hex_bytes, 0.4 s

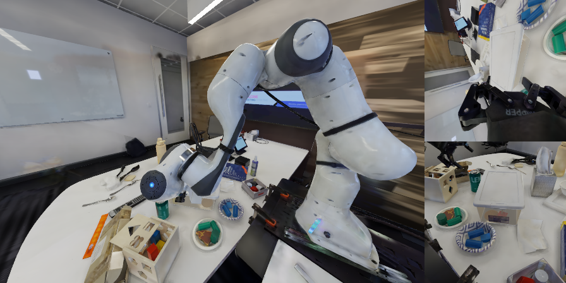R -114 417 507, 7 62 78, -7 78 -62, 88. Camera 649, 1 34 94, 100 -3 0

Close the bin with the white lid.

8017F57FB7FA8017F8009
